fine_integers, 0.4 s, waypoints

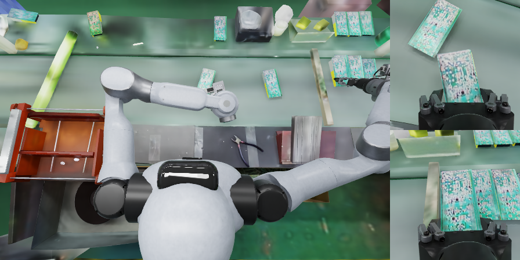R 559 -773 76, 63 -1 -78, -2 -100 0, 74. L 406 -145 78, 37 -13 -92, 19 -96 22, 71. Camera 59 -9 934, 25 0 -97, 1 -100 0
55932,-77324,7626,29604,-361,10416,7449,40553,-14484,7777,28940,3403,5328,7105

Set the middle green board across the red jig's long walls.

54441,-61985,6852,29208,-1844,10356,6032,42195,-2481,9347,28015,-183,7547,5446
